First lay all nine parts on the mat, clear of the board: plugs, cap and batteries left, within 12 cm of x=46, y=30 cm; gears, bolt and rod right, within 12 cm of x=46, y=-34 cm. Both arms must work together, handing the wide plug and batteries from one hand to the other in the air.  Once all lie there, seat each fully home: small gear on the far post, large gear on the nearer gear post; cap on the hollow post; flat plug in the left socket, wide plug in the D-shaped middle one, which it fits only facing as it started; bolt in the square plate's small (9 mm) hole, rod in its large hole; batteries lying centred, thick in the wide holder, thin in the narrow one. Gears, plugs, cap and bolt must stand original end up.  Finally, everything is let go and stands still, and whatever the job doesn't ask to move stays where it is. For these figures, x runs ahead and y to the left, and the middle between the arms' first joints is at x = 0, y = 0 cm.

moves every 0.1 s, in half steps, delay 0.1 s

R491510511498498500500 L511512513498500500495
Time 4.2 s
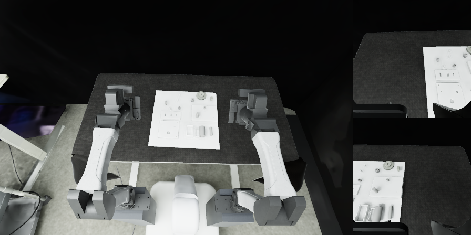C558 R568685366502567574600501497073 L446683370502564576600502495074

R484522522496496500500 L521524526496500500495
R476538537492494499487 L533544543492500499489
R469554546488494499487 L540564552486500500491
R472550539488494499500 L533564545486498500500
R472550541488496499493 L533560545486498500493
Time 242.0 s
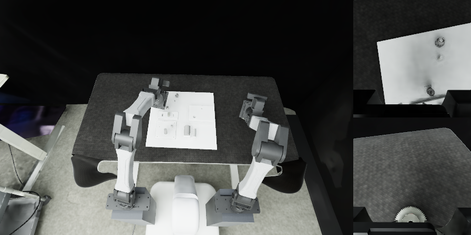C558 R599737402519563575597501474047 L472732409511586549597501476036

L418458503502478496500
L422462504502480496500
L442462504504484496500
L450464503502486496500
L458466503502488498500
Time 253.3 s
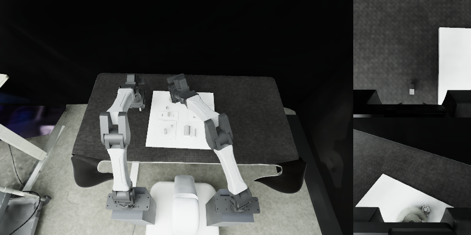C558 R493731428465563569591505542031 L444731408500591541600500499036

R504510496
R504510496
R504510496
R504510496
R502510496
R502510496
R502508496
R502508496
R504508496
R502508496
R502508496
R502508496
R504508496500498498490
R506508495500496496490
R508508495499496494490
R507508493499496492490
R507506493499494490490
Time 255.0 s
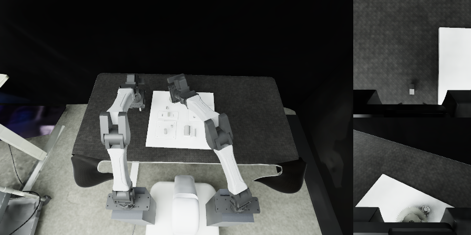C558 R494731428465563569591505542030 L444731408500591541600500499036

R509506493501494490490
R508504495501494492490
R504498498501496494490
R504496498501496494490
R502494500502496496490
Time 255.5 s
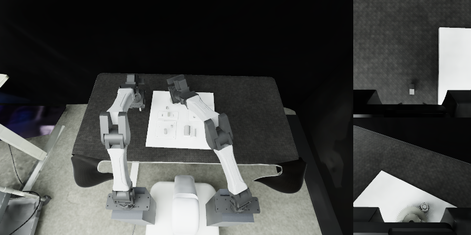C558 R494732427466565568590503543031 L444731408500591541600500499036

R502494502
R502494502
R502494500
R502494500
R500498502502498498490 L500510514
R500502502502500500490 L499518526502502500500
L499520524
R500506500 L500528518
R498506500500498502490 L500528518
R498506500 L500520518
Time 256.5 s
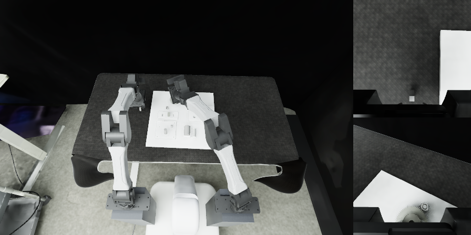C558 R494733427466564568590502543031 L444734411500591541600500499036

R498506500 L500520514
R496506500 L500518514
R496506500 L499520512
R496506498 L499518510
R496508500 L499514506
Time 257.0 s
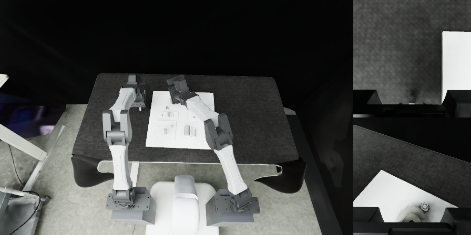C558 R494733427466564568590503543031 L444737412500591542600500499036

R498512500498498500490 L501510506
R496512498 L501508506
R496514500 L499508506
R496516500 L499508506
R498518500 L500508504
R498512498 L500504502
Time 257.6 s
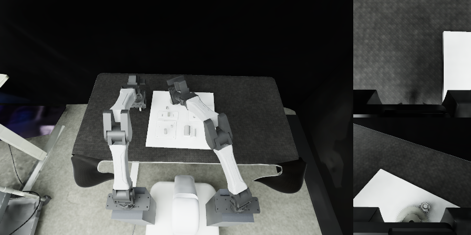C558 R494735428466565568590503543031 L444738413500591542600500499036

R498508498
R498508498
R498508498
R498508498
R498508498
R498508498
R498508498
R502504500500500500526
R506498501500502500526
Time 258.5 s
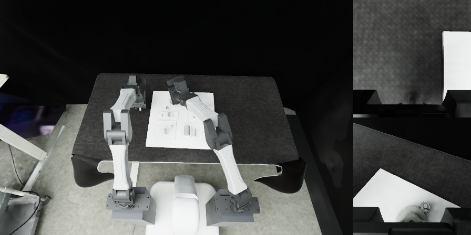C558 R494735427466565568590503543033 L444738413501591542600500498036

R504494504502500500519 L498500500500500500464
R517496508 L498500500498500500464
R517496508 L500500500500500500480
R517496508 L498500500500500500493
R517496508 L498500496498500500493
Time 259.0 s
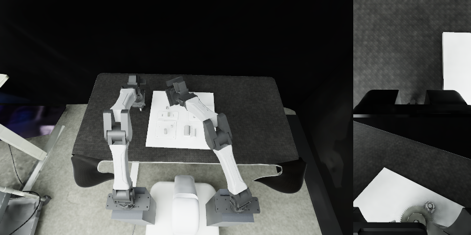C558 R493735426464565567589504545056 L444738413501591542600500498007

R517496508 L500500496498500500493
R517496508 L500500498
R517496508
R517488508
R517480508
R517472508
R517464508
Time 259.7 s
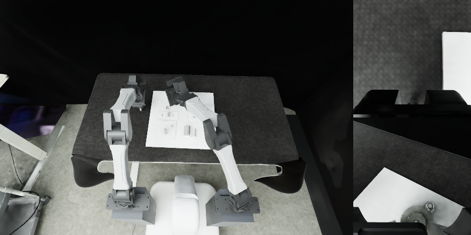C558 R493735426464565567589504545056 L444738413501591542600500498007

R515446510504506500500 L500492498
R515432512504506500500 L500480498
R517418512506506501500 L502470500
R516402516513504505500 L504462504
R527396511517500506500 L514460500
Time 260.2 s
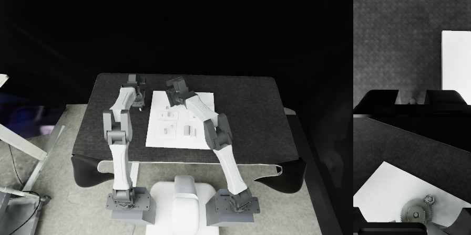C558 R494735423466570562589504545056 L444736412501592540600500498007

R538390502517496506500 L524458497
R555384492519490506500 L547450489502500502493
R557372492525484507500 L567438485
R535366506529486509500 L562440495508500501493
R527368507529484509500 L570442492508500501493
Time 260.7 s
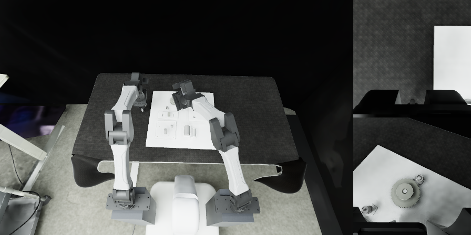C558 R505736416466575557588505547056 L449734409501594535600500496007

R526378501529482509500 L571440486508496501493
R535386490525480509500 L578440481508494501493
R527390507527486509500 L561442489510496501493
R533386506529484509500 L565448489512496501493
R540384496529482507500 L569454486512494501493
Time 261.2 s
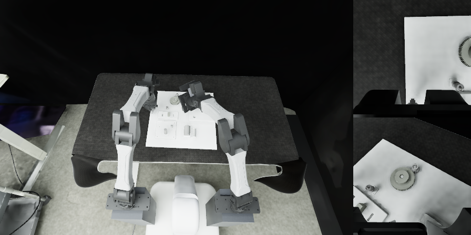C558 R512732410460574554584506553056 L463734405502595532600501493007

R547386485527480507500 L569460482510494501493
R555382486529478507500 L560464481508494501493
R557384484529476507500 L548468483506494499493
R558390480529474505500 L533470486506494499493
R560394475529474505505 L523476491506494499493
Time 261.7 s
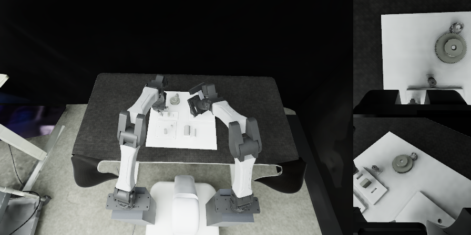C558 R524728401454574550579508561056 L474733402501595532600501493007

R560398475528472503505 L517482494508494501493
R560400475528472503500 L517490494508496501493
R560402477530472503505 L515490492506496501493
R562404475532472502505 L511486489
R562406475532472502500 L507484491
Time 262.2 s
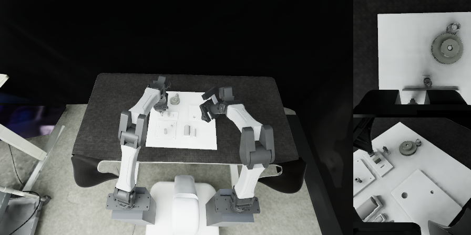C558 R538724390447573542570511571062 L476734402501594533600501494007

R562408477532472501506 L507484491
R562410479534472500506 L507484491
R557412486536472498500 L507484491
R542418499536476498500 L507482493
R535422506536478498505 L504478498506498499493
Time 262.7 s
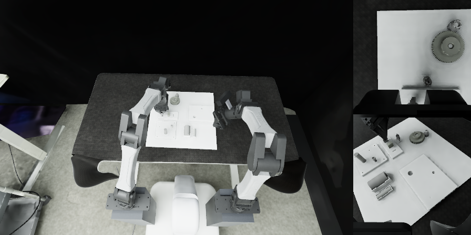C558 R551720378440572534561514578070 L477735401499595532600502495007

R531424509536482496505 L502480502506500497493
R534422512536484496500 L500486504
R530420517536488496500
R526424521536488494500 L498504498
R525424525536490494500 L498506498
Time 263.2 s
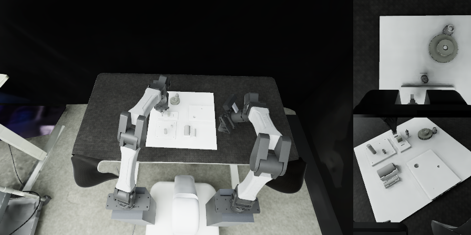C558 R556719373436571529554515583074 L477731401500594535600502495007

R525422527536492494500 L498506498
R525422529536492494500
R525420529536492494500
R524420532535494492500
R520422538535496492500
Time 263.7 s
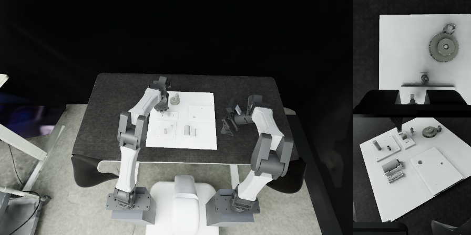C558 R559718370434570526550516585074 L477732401500594535600502495007

R516422540535496492500
R514424541535498492500
R514424541533498492500
R514426539534500494500
R514426539534500494500
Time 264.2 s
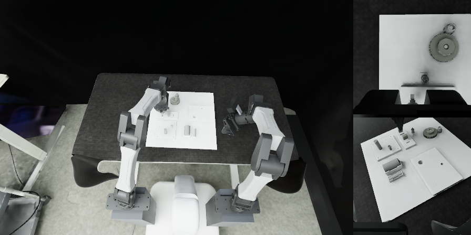C558 R559717370434570527549513586074 L477732401500594535600502495007

R512434533528500495500
R506458521518498496500
R503484510508498497500
hold
R502504500
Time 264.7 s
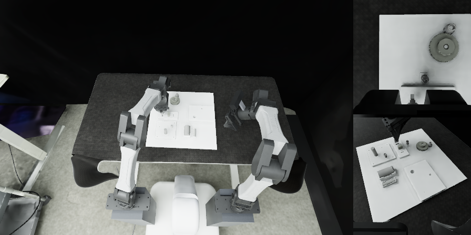C558 R561708374435567536549500587074 L477732401500594535600502495007

R502504500
R500504500
R500504500
R500504500
R500504500
R500504500
R500504500
R500504500
R500504500
R500504500
R502504500
R500504500
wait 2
L500502500
L498506500498498502493
L498508500
L496510500
L498512500
L498514500
L498516500
L498520498
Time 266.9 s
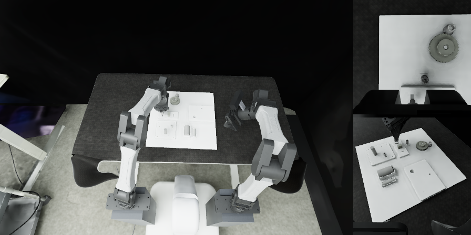C558 R561709375436567536549500587074 L477732401500594535600502495007

L498520498494498503493
L498520496494498503493
L498518498
L498518498
L498518498
L498518498
L498518498
L498514500
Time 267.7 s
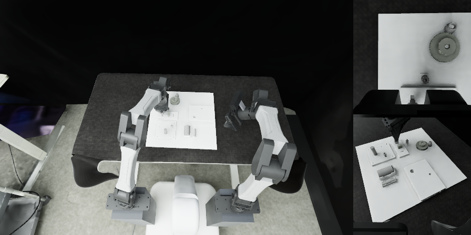C558 R561709375435568536549500587074 L477734401500594534600502495007

L498504502
L500496504
L500496504
L500496504
L500498504
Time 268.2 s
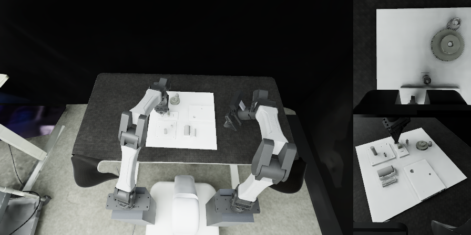C558 R561709375435568536549500587074 L477735401499594533600503495007

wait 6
L500502500
L500504500
L500504502
L500504502
L502504504
L503504506
L503504506502500500493
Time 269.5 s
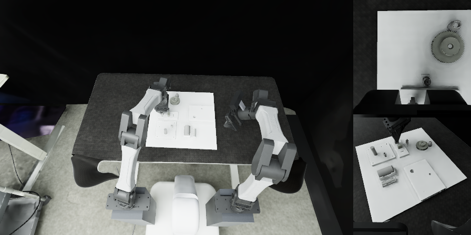C558 R561709375435568536549500587074 L477735402499594533600503496007

L501502506
L500502504
L500504504
L500506504
L500508502
L500508502
L500508500
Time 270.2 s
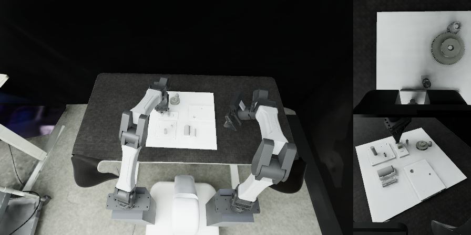C558 R561709375435568536549500587074 L477736402499594534600503496007

L500508500
L500508500
L500508500
L500508500
L500508500
L500506500
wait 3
L500502498
L500502496498500500494
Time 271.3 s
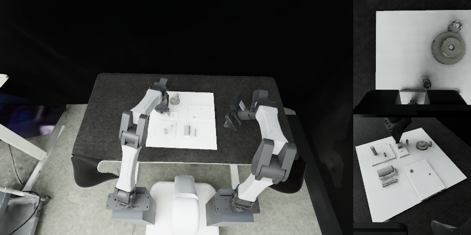C558 R561709375435568536549500587074 L477736402499594534600503496007

L499500494
L499500494496502500494
L499502494
L499504494
L499506492494500501494
L499508492494500501494
L501508492494502501494
L501506492
L499506492
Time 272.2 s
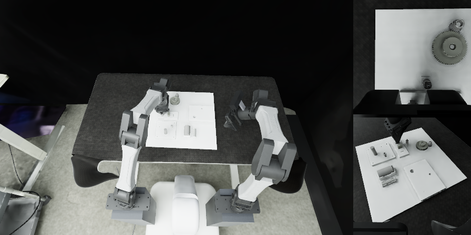C558 R561709375435568536549500587074 L477737402499594533600503496007

L499506492
L499506492
L501506492
L501506492
L499504494
L499504494
L499504494
L500504496
L500504496
L500504498
L500504498
L500504498
L500504498
L500504498
L500504498
L500504498
L498504498
hold
L498502498500500500522
L498500500500500500522
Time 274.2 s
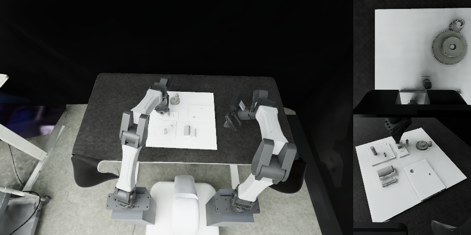C558 R561709375436568536549500587074 L477737402498594533600503496008

L498500498498500500519
L510500497
L512500499
L512500499
L512492499
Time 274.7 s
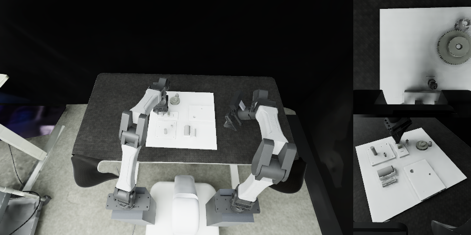C558 R561709375436568536549500587074 L475737402497595532600505496028

L510486497
L512476501
L512470501
L513456505506498495500
L511442511508498495500
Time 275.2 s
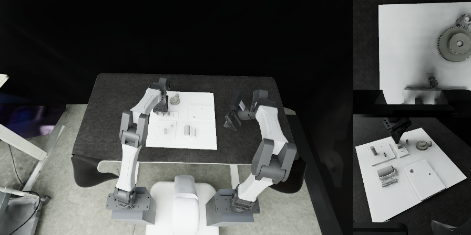C558 R561709375436568536549500587074 L475737400496596528600505496028

L512428517511498495500
L510418521515498494500
L504420516519506494500
L497420510523514491500
L488418501529524491500
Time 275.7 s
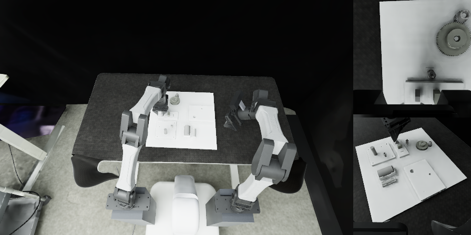C558 R561709375436568536549500587074 L475734398497597525600505494028

L481408494533532488500
L473400491535538488500
L465402490535540488500
L462410486535542488500
L464418482533544488500
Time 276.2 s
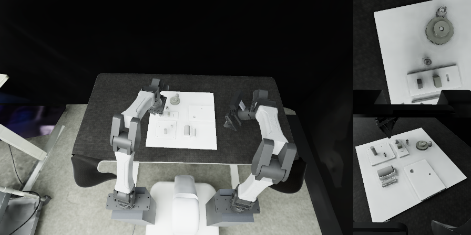C558 R561709375436568536549500587074 L471729394508593534597501474028

L466420480533546488500
L468420481535546488500
L468420483535546486507
L468420481534546484507
L470420481534548482513
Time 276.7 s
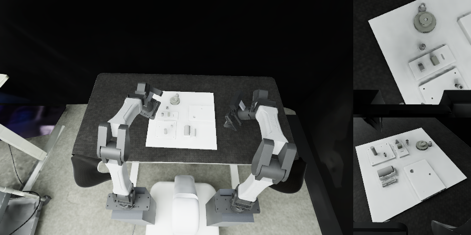C558 R561709375436568536549500587074 L463724388525589539586497450034

L472422481534548482509
L474422481534548482515
L475424477534550482509
L477428476532546482514
L482430482533542484508
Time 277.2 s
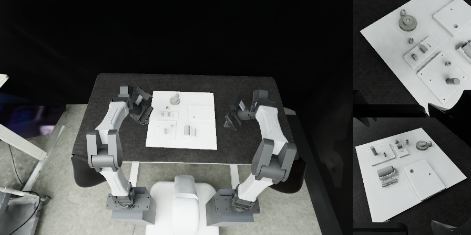C558 R561709375436568536549500587074 L455720382546581536570492429058

L486434485533536486505
L493436495531526491500
L494438499530522495510
L492438497528518495510
L486438498528516495500
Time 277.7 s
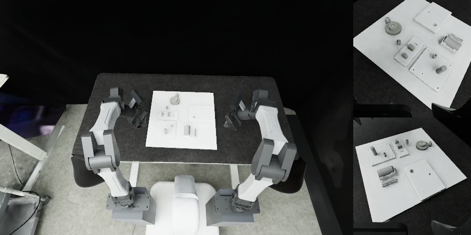C558 R561709375436568536549500587074 L453718377560574530554490417073

L482436502528516497500
L484436502528516497500
L485436510530514499500
L488438517530510501500
L490442519526504501500
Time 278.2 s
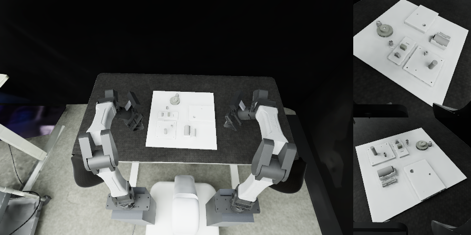C558 R561709375436568536549500587074 L451716374566570526546489412074

L492444519524502501500
L492446517523500504500
L490448517521498504500
L490448517521498504500
L492450515519498504500
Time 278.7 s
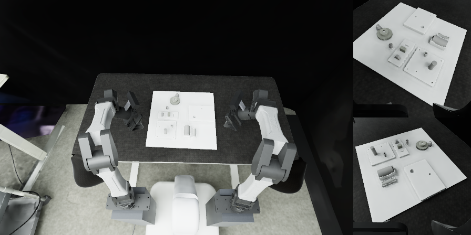C558 R561709375436568536549500587074 L451715374567569527544492411074

L495458511514498502500
L497476506508500501500
L498496502
L498506500
L500506500
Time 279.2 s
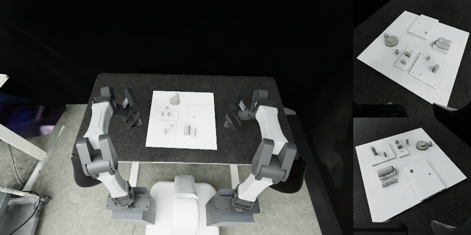C558 R561709375436568536549500587074 L450709376566567533545500411074

L500506500
L500506500
L500506500
L502506500
L500506500
L500506500
L500506500
L500506500
L500504500
L500504500
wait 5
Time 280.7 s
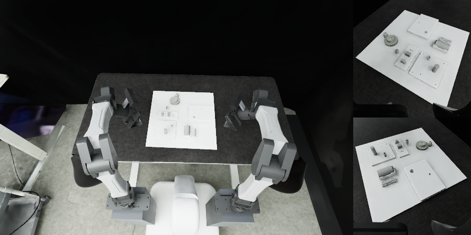C558 R561709375436568536549500587074 L450709376566568532545499411074

hold
hold
hold
hold
hold
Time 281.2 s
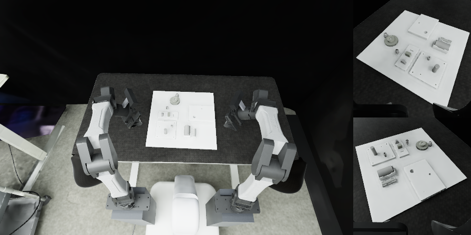C558 R561709375436568536549500587074 L450709376566567533545499411074

hold
hold
hold
hold
hold
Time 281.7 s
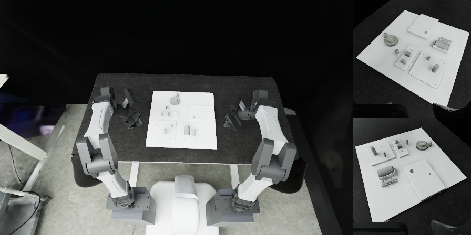C558 R561709375436568536549500587074 L450709376566567532545499411074

done
